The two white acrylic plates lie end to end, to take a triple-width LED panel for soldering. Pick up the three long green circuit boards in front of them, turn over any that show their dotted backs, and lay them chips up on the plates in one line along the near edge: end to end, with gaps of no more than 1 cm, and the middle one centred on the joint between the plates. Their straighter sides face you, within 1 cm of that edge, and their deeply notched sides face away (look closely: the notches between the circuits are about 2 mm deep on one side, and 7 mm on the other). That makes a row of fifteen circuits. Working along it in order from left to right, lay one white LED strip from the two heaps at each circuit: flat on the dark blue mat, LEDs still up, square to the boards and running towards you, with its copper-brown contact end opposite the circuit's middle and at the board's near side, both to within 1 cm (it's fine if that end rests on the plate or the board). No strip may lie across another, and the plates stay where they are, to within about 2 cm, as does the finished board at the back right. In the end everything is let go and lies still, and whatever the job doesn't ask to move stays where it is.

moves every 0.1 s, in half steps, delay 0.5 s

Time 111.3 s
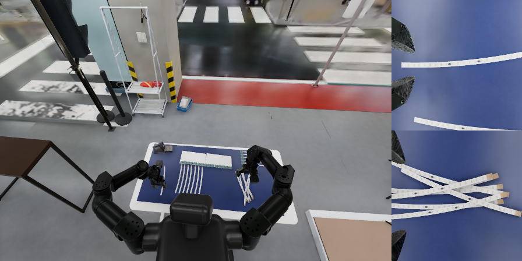C550 R591816393500600500400500497095e605712332 L430820375500600500600500492038e382716326

L503506496500500500489
L504504497500500500491
L504504497498500500493
L503504496
L503486496
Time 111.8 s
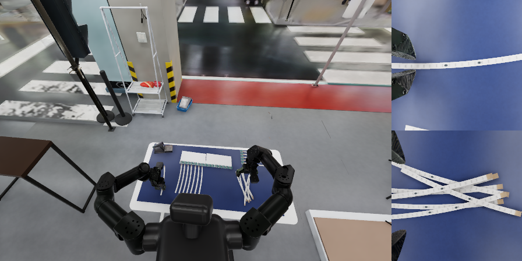C550 R591816393500600500400500497095e605712332 L430827375500600500600500492018e384719327

L503468496
L502456500
L501454504
L503472504
L503488504
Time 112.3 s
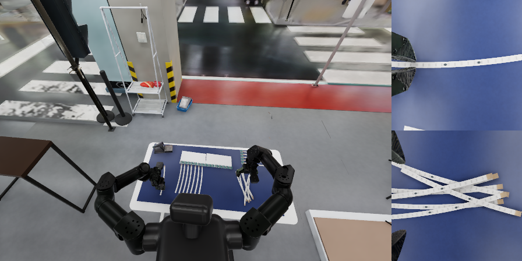C550 R591816393500600500400500497095e605712332 L430827375500600500600500493009e384719327

hold
hold
L522496499500502500500
L542494497
L584492493502506498500
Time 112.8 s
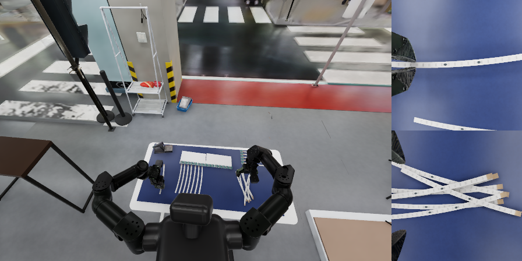C550 R591816393500600500400500497095e605712332 L430819374500600500600500492009e382716326

L608492492500508498500
L631492487498510498500
L638494488500510498500
L641496485500510498500
L639498484500510498500
L639504486500508498500
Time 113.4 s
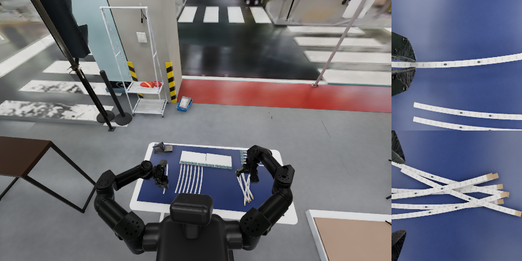C550 R591816393500600500400500497095e605712332 L441818374499600501600501491009e386717329

L637508486498508500500
L637514486498508500500e615510543
L640516488500508498500e622506534
L612530493500508500500
L592540496500506500500
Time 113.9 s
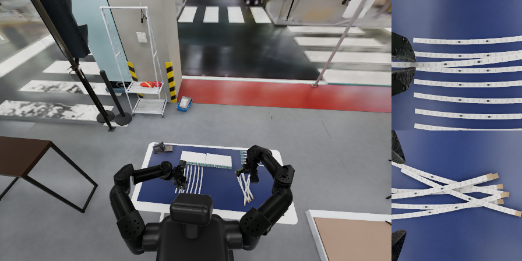C550 R591816393500600500400500497095e605712332 L474817372500600501599500484009e404722341

L546544500
L519536504
L500522514
L504508512
L503502506
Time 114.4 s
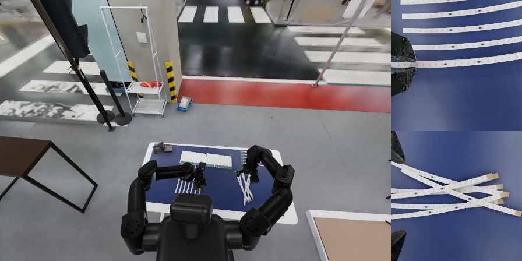C550 R591816393500600500400500497095e605712332 L506821370501600501598499478009e429725349

Le503510496
Le501510496
hold
hold
hold
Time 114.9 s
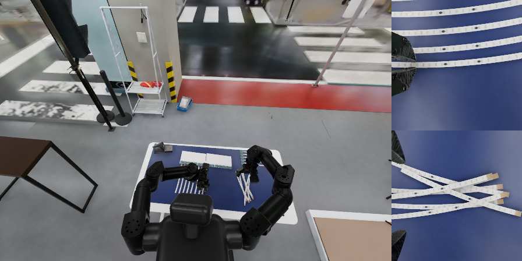C550 R591816393500600500400500497095e605712332 L510827372500600500597500477009e437728349

R500498502500516500460 L500502500500500500508
R501498504498530500460 L500502500500500500508
R503500506494556501460 L500480500500500500507
R503502508492576501463 L498458500
R503504506491590505479 L459448509500498500540
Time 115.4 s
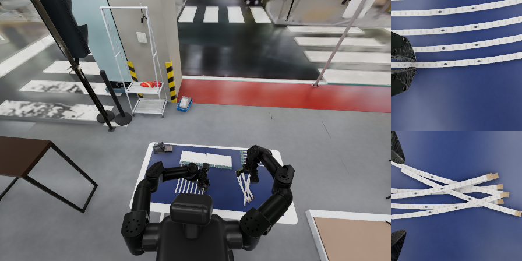C550 R591816393500600500400500497095e605713332 L510827372500600500597500477009e437729349

R504506501489598506489 L417452517502494500540
R501504504491598507495 L380466524502490500540
R495504505493596509500 L372474521500490500540
R497502506495598511500 L366480522500490500540
R495504507495598511500 L368484523500490498531
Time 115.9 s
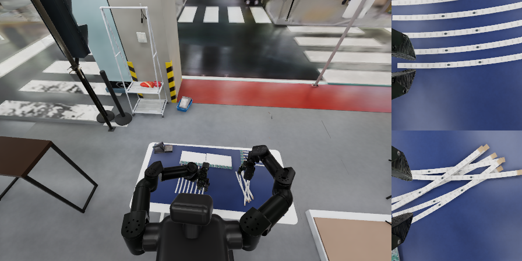C550 R591815396498600497409500542048e606715330 L508822372500600500597500477020e433727349

R497504508499596510500e512490484 L368488523502490500518
R495504509502596512500e509490491 L366492524502490500507
R499502508501596510500 L368496521500490500500
R498502512503596510500 L362500524500488502500e440472461
R494504513505596509500 L372504523500490502500
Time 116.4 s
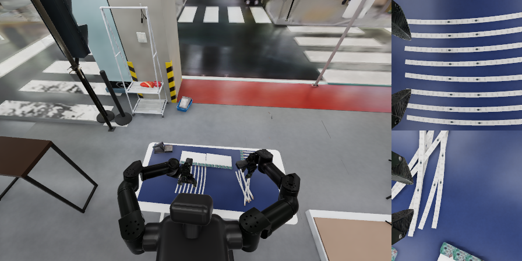C550 R592816399487599497479500598041e612717323 L478816376500600500599500484082e409721344

R491506511505598509500 L378504520500490502500
R491506509507588507500 L411504516502492500500
R493508509507578507500 L437504512
R496506501503548506500 L474500505
R497506496501532504500 L491498505
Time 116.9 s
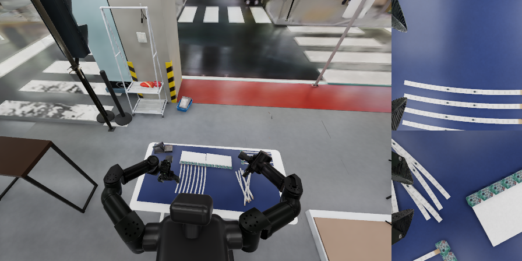C550 R592817402484598515564499577040e613717320 L445815381500600500600500493095e391715335

R501504504502530502500
R496504503501518504500
R498504498500506502500
hold
hold
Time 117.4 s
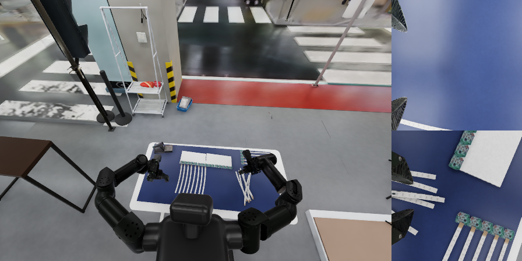C550 R592819405493596528596499526040e612724319 L428816384500600500600500497095e386713330

hold
hold
R497504521500502500478
R493510541500504500478
R490518560500506500482
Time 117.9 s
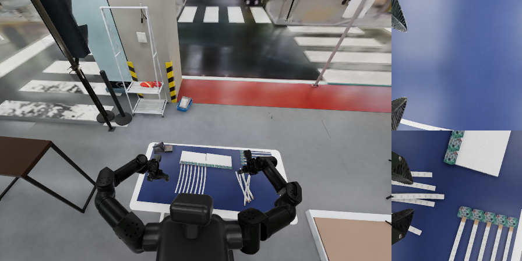C550 R591819405496595529599500513040e612726318 L428816384500600500600500497095e386713330

R490522564500508500492
R491518554
R494522529
R499528510
R502524498
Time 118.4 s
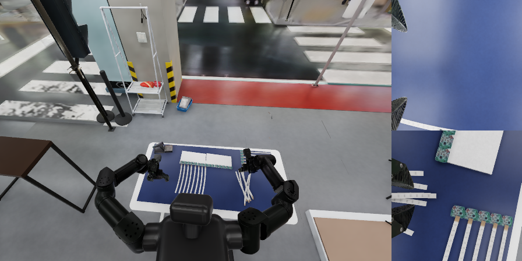C550 R591820409496595530599500512026e609727321 L428816384500600501600500497095e386713330

R499516496
R500508498498500498489
R500506498498500498489
R500502498500500500492
hold
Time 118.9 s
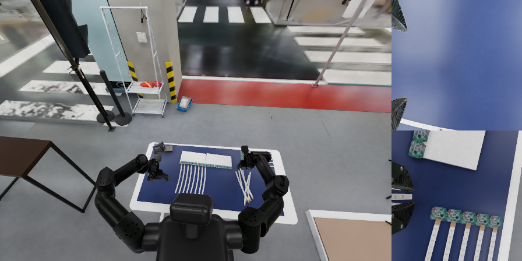C550 R590826419497595530600500508019e600730330 L428816384500600501600500497095e386713330

R502482498
R502464500
R501452506
R499452506
R498472502
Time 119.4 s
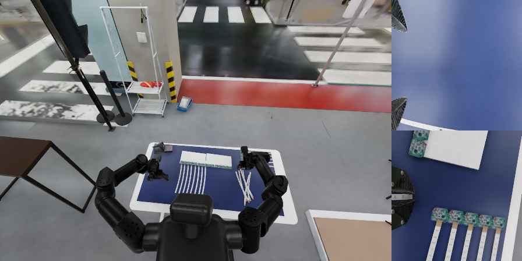C550 R589827419498595530600500508009e599730331 L428816384500600501600500497095e386713330

R501488504
hold
hold
hold
hold
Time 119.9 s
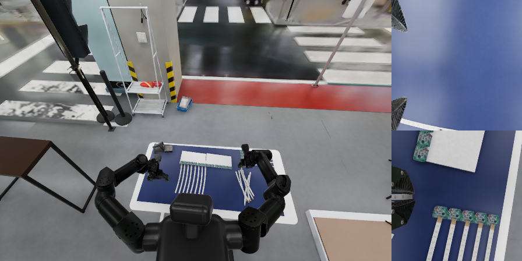C550 R590820418498596529600500508009e601728330 L428816384500600501600500497095e386713330

R489498491500488500500
R478498483500476500500
R459496465500454498500
R445494453502438498500
R432494444502428500500
R429496439500424500500
R427496437500422498500
R427496437502420498500
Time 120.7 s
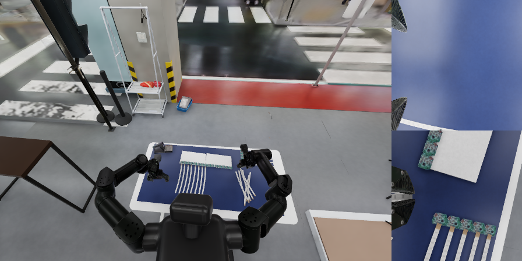C550 R586818416493595529598501521009e604726328 L428816384500600501600500497095e386713330

R427498437502420500500
R429500435500422500500
R429500435500422500500
R427500437500422500500
R429504437500422500500
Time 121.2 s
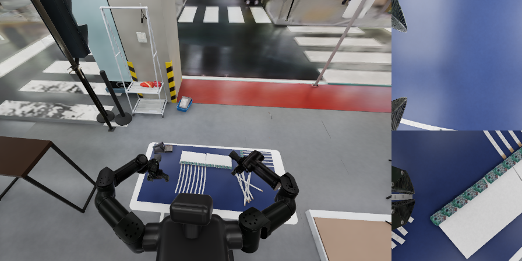C550 R570817404478595521570501571009e610721323 L428816384500600501600500497095e386713330

R425506437500422502500
R425508437498422502500e472496536
R427508439498422500500e464496545
R430510443500422500500
R428512441500422500500
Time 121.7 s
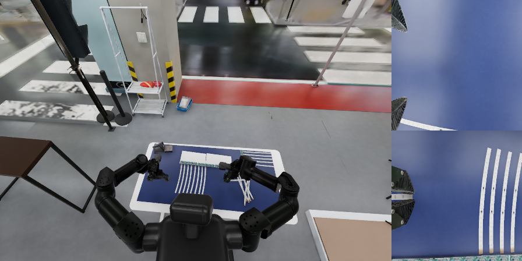C550 R550816386468595500499500600009e611717323 L428816384500600501600500497095e386713330

R428514441498422500500
R426512441498422500500
R439526453500436500500
R451540464500448500500
R478540485498472500500
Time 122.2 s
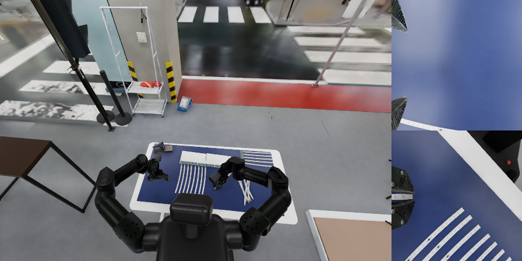C550 R532818372474594480439500579009e605718331 L428816384500600500600500497095e386713330

R492534501498492500500
R504520514
R501508508
R501502504
hold
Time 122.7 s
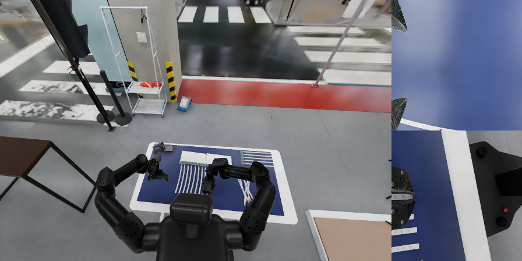C550 R516824359491594468404500527009e587722343 L428816384500600500600500497095e386713330

Re495494505
R498500498e495494505
hold
hold
hold
